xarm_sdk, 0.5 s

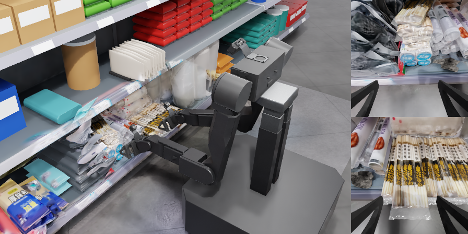R 627 -55 121, 79 0 -62, 1 -100 0, 88. L 605 266 168, 84 6 -54, 0 -99 -13, 99. Base. Camera -411 1288 1325, 48 -67 -56, -81 -58 0
right.set_servo_cartesian([627.3, -54.6, 120.9, 179.7, -52.0, 0.6])
right.set_gripper_position(745)
left.set_servo_cartesian([605.4, 265.6, 168.1, -166.9, -56.2, -11.2])
left.set_gripper_position(846)
base.move(0.0, 0.0, 0.0)

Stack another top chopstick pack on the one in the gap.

right.set_servo_cartesian([637.1, -53.3, 91.1, 180.0, -51.6, 0.2])
right.set_gripper_position(746)
left.set_servo_cartesian([605.4, 265.6, 168.1, -167.0, -56.3, -11.0])
left.set_gripper_position(845)
